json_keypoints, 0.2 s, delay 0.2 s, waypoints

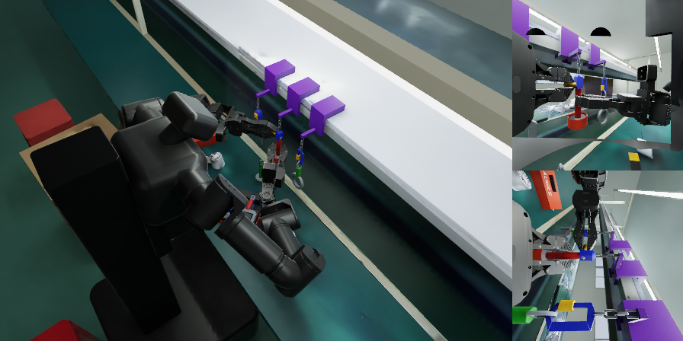R 416 11 244, 69 72 7, 72 -69 1, 18. L 420 50 289, 63 -78 -1, 0 1 -100, 13. Camera -234 -789 1292, 37 54 -76, 82 -57 -1
{"right": {"points": [333.5, -76.1, 234.8, 402.2, 23.8, 243.5, 429.8, -2.5, 243.9]}, "left": {"points": [344.2, 143.3, 290.0, 419.8, 50.3, 272.2, 419.9, 50.0, 305.6]}}

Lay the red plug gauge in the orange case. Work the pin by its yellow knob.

{"right": {"points": [332.7, -75.1, 235.2, 408.6, 18.0, 244.0, 423.0, 4.1, 244.1]}, "left": {"points": [344.5, 162.4, 290.2, 419.7, 69.0, 279.2, 419.9, 68.9, 299.2]}}
